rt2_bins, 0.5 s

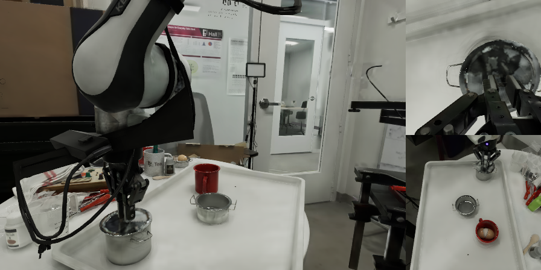R 656 165 91, 0 0 -100, 96 -27 0, 18. Camera 350 485 331, 39 -90 -18, -92 -40 1

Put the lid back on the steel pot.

0 128 128 130 128 128 128 138
